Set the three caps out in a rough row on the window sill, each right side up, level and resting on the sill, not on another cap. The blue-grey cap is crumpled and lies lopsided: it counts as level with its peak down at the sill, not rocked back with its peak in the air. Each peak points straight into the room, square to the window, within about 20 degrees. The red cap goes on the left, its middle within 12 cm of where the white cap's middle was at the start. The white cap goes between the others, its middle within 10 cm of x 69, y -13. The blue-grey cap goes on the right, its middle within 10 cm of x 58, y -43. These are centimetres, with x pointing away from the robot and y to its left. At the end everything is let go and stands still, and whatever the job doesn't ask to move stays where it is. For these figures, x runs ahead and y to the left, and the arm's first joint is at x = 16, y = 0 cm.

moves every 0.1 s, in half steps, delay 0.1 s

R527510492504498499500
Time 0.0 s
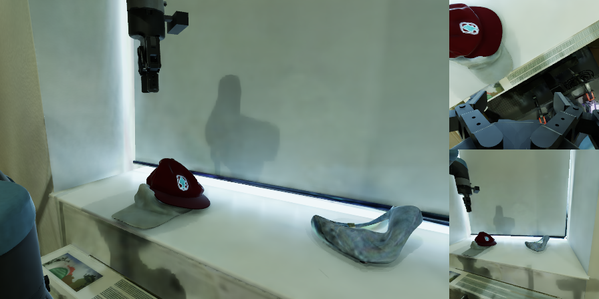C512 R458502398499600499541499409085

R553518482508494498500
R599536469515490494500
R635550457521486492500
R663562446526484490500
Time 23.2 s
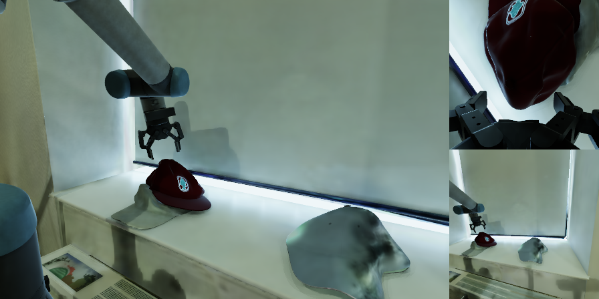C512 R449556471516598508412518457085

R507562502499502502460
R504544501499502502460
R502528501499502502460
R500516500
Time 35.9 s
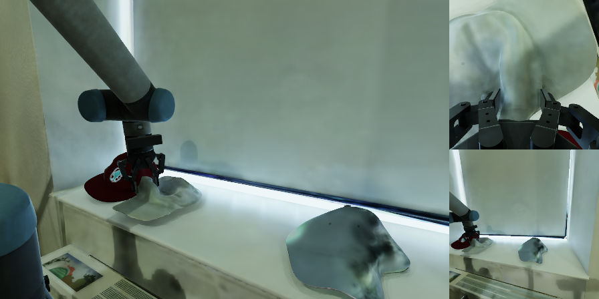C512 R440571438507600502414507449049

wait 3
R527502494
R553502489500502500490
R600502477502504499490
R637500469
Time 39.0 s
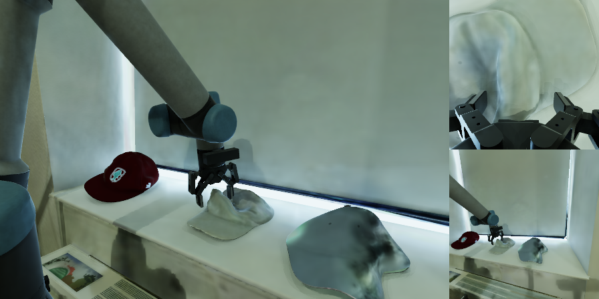C512 R494579427509600502411509455085

R502496501
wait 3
R498472499
R495444497
R477414513501506498500
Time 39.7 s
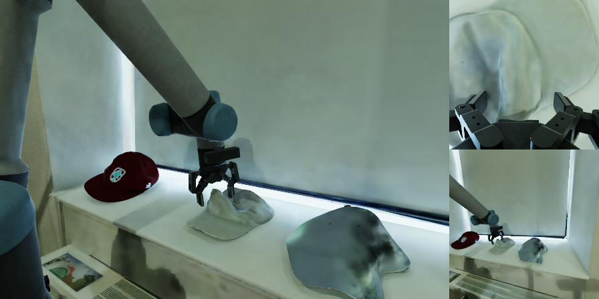C512 R494577427509600502411509455085

R460392526501512498500
R426398561501526496500
R397410590503536495500
R373426614502546493500
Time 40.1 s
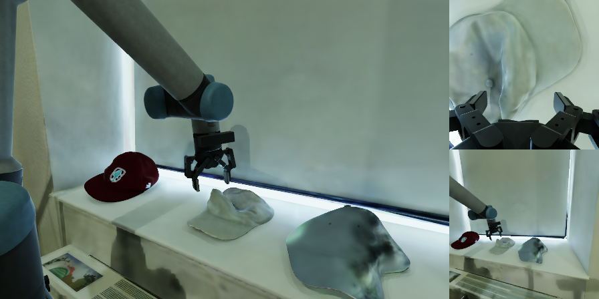C512 R490567430510600502409510459085

R359438631502552493500
R350444637502554493500
R345448641502556493500
R344452643502556493500
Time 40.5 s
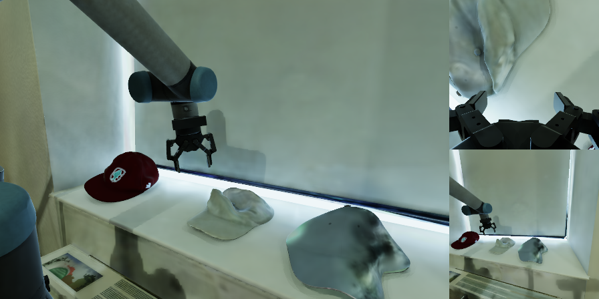C512 R474558445512599501403512479085

R344452643502556491500
R344454643502558491500
R342454644502558491500
R342454644502558493500
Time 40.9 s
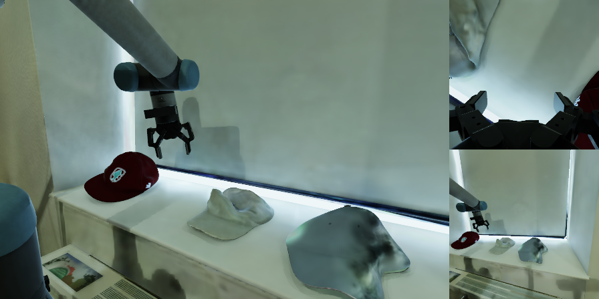C512 R457552462515599499401515503085

R341454642502556493500
R343456641502556493500
R343456641502556493500
R354460630502552493500
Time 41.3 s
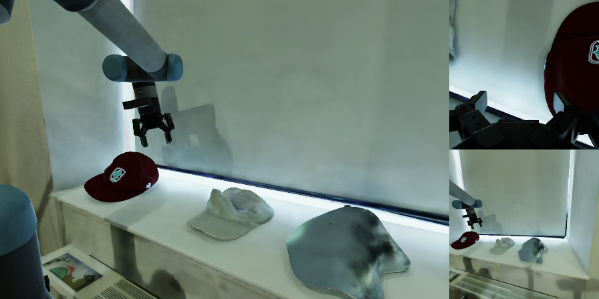C512 R438546479517598496405518526085

R364462621500548494500
R387470598500540494500
R406478579500532494500
R436486552499522496500
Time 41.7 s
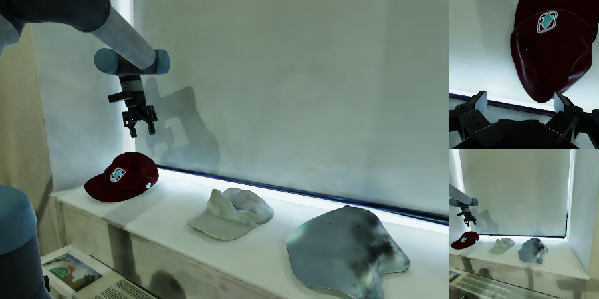C512 R423541494519598493413520545085

R459494533499512498500
R476500517499506498500
R486502508
R490504503
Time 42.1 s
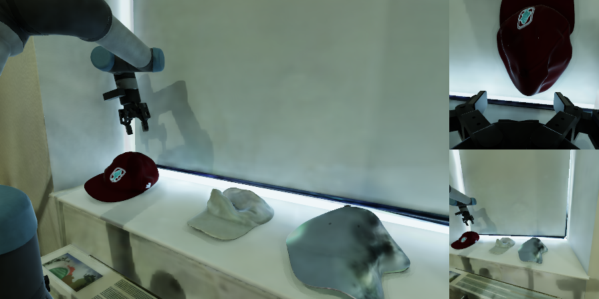C512 R417539499519598492417521552085

R492506502
R494506502
R496504501
hold
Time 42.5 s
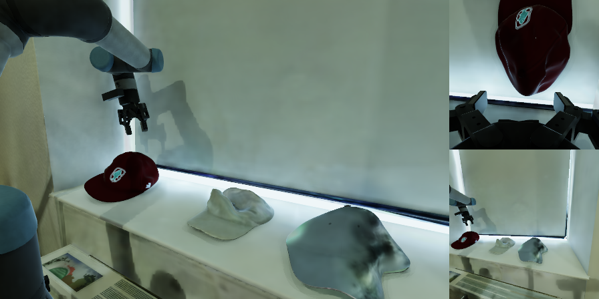C512 R416539500519598491417521552085

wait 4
R502522499
R502546499
R499576498501498502500
R499600498
